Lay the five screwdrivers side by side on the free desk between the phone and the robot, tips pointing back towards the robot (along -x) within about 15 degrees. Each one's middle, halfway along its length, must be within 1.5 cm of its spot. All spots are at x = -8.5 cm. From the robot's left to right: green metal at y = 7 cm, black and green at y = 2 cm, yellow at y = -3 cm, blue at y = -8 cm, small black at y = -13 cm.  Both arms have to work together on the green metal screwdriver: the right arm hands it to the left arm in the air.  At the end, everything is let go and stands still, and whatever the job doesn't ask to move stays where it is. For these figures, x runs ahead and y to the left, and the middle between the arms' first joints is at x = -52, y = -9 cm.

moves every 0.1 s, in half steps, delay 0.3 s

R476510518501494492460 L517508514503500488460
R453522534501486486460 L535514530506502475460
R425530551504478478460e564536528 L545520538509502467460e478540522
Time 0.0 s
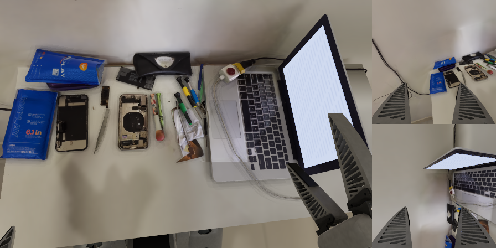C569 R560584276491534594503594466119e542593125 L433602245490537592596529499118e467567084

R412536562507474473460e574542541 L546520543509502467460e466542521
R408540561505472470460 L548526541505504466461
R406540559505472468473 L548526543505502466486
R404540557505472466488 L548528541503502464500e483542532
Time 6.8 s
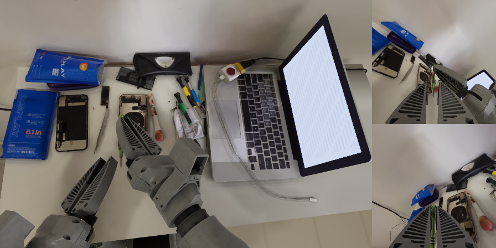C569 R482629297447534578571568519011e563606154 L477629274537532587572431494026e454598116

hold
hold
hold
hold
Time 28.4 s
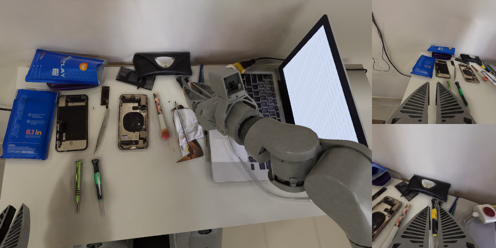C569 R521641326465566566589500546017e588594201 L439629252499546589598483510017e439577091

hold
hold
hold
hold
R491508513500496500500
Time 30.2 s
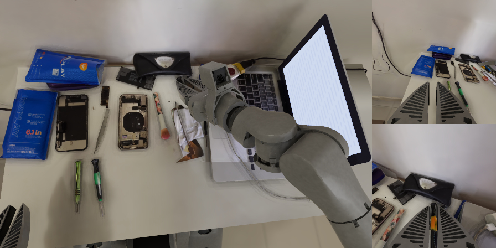C569 R517649333464567565588501548015e584592206 L439629252499546589598483510017e439577091

R500504498500498500488
R502486496
R505470492
R507454493
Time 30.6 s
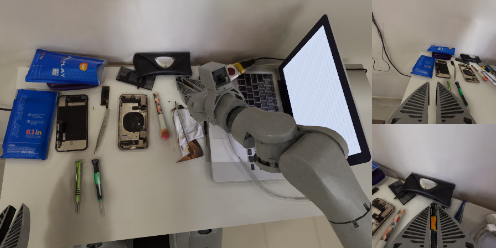C569 R517649333463567565587501549013e584592206 L439629252499546589598483510017e439577091

R505454490
R503472494
R500490498
hold
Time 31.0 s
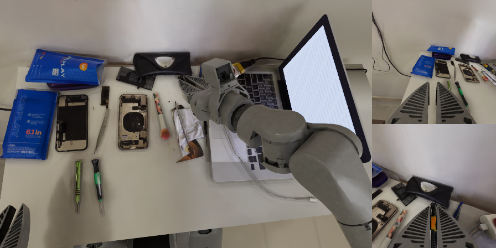C569 R518643332464567565587500549013e585591206 L439629252499546589598483510017e439577091

R498496500
hold
hold
hold
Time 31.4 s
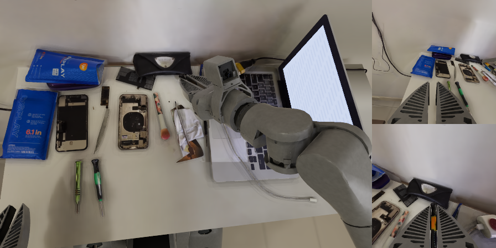C569 R518641332463567565587500549013e586592206 L439629252499546589598483510017e439577091

R482500474500504502490
R465500448500508502490
R438510414497510506490
R426512396495512508490
R420516388495512510490
R420512390495512510490e446538418
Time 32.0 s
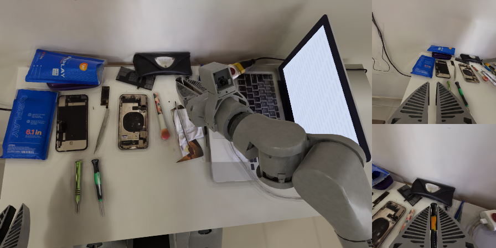C569 R514639326466566567589501545013e582595201 L439629252499546589598483510017e439577091

R420510390495514510490e442530416
R420506394497514508490
R422506396497514510490
R427504399497514510490
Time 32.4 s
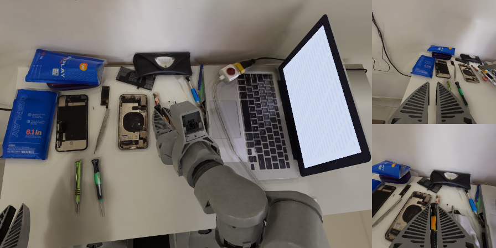C569 R501641305470566569593506535013e571603185 L439629252499546589598483510017e439577091

R436508409497514508490e425500398
R445510422497512506490e427492403
R457528444496510502490
R480540476498510498490
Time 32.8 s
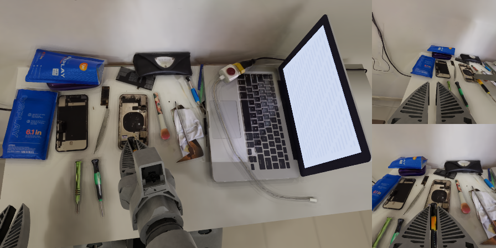C569 R487642287473566570596511527013e561607170 L439629252499546589598483510017e439577091

R496532496500506496490
R498516498e472490473
R498504500500500500514e472492475
R493506491
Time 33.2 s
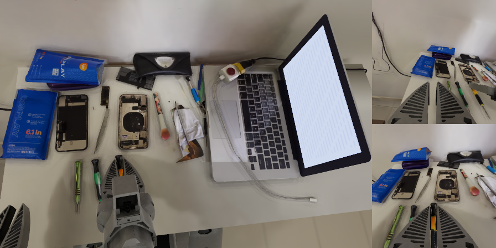C569 R480647277479566572598511519013e551605156 L439629252499546589598483510017e439577091

hold
R496498500500500500493
R496498500500500500491
R500500500500500500495
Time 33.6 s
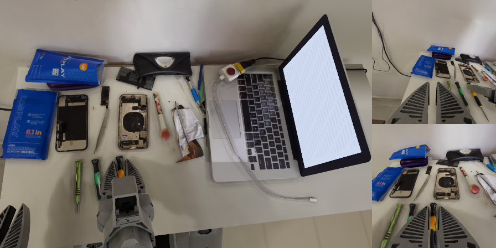C569 R481649277479567572598510518023e548604153 L439629252499546589598483510017e439577091

hold
hold
hold
hold
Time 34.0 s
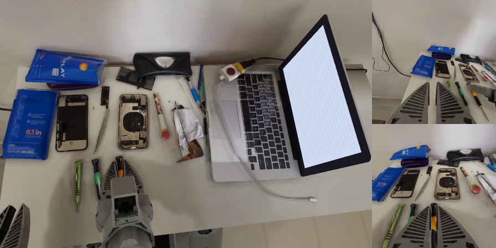C569 R480649277479567572598511518015e548604153 L439629252499546589598483510017e439577091

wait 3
R504474504
R504474504e499502512 Le500500500
R501458506
R530460539502496498500
R554468569502492496500
R564482583504488496500
